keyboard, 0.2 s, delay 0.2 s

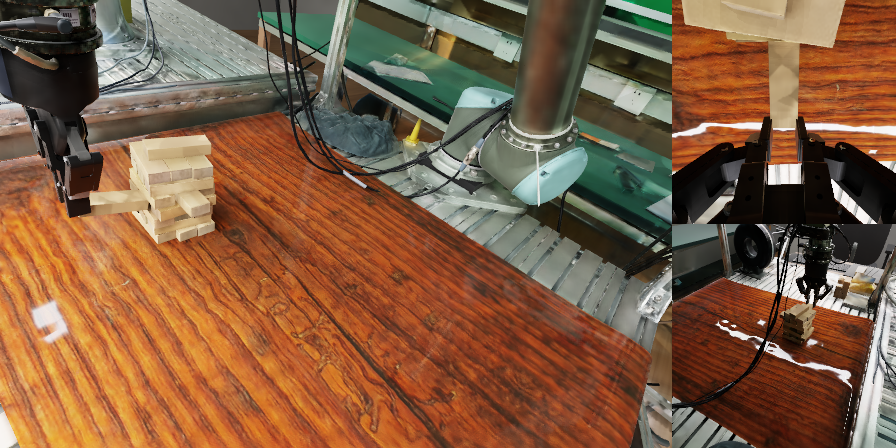R -226 290 345, -3 100 -2, 70 0 -71, 24. Camera 371, 13 60 79, 98 -21 0

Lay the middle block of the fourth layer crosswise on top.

> a7 r21 s7 i2 e1 l2 x1
